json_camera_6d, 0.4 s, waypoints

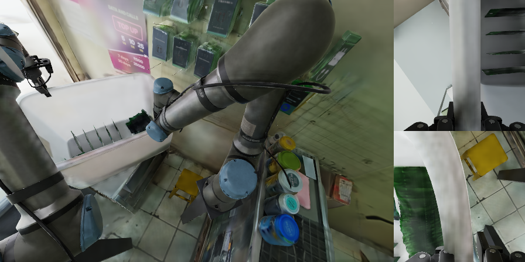R -195 -2 803, -19 57 80, 56 73 -39, 25. L -823 -209 795, -18 57 80, 56 73 -39, 26. Camera 663, 19 -58 -80
{"right": {"position": [-0.195, -0.002, 0.803], "rotation": [0.804, -0.376, 0.461, 0.564, 0.729, -0.389], "gripper": 0.025}, "left": {"position": [-0.823, -0.209, 0.795], "rotation": [0.808, -0.375, 0.455, 0.560, 0.729, -0.394], "gripper": 0.026}}

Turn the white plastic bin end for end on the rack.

{"right": {"position": [-0.194, 0.000, 0.806], "rotation": [0.808, -0.373, 0.456, 0.559, 0.730, -0.393], "gripper": 0.000}, "left": {"position": [-0.821, -0.212, 0.798], "rotation": [0.817, -0.358, 0.452, 0.545, 0.735, -0.403], "gripper": 0.000}}
